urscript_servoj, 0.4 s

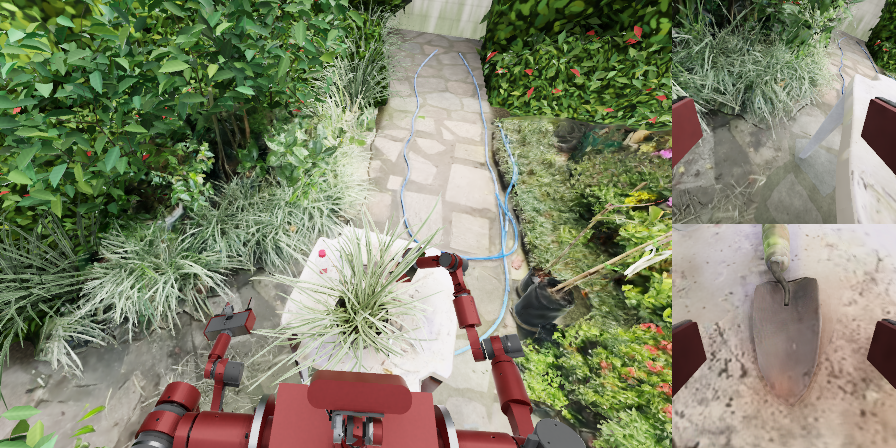R joints 154 -81 -115 -38 64 72 -57, 699 -153 81, 33 62 -71, 88 -47 -1, 92. L joints -67 -97 105 -142 20 52 -23, 460 424 136, 93 1 -38, 12 -95 27, 92. Camera -84 27 1285, 64 4 -77, 6 -100 0
servoj([2.6938, -1.4095, -2.0085, -0.6552, 1.1096, 1.2645, -1.0021]) # right
rq_move(1) # right
servoj([-1.1759, -1.6899, 1.8370, -2.4699, 0.3461, 0.9157, -0.3984]) # left
rq_move(1) # left

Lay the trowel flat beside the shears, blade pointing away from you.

servoj([2.7311, -1.5087, -2.0126, -0.4191, 1.1321, 1.1243, -1.1192]) # right
rq_move(0) # right
servoj([-1.1813, -1.6923, 1.8412, -2.4727, 0.3498, 0.9240, -0.3975]) # left
